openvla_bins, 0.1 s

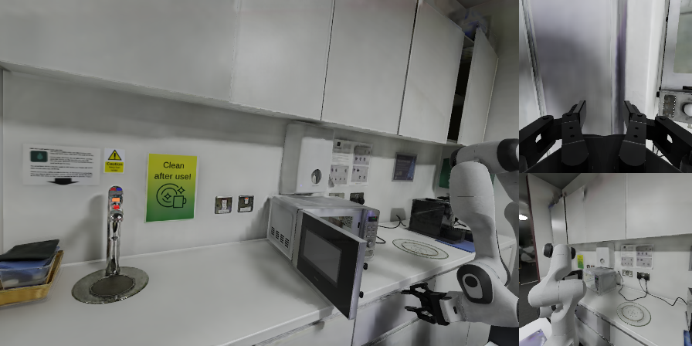R 576 494 979, -50 30 81, -12 -95 29, 45. Camera 489, 10 -99 -10

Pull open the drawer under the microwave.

126 129 129 129 127 128 134
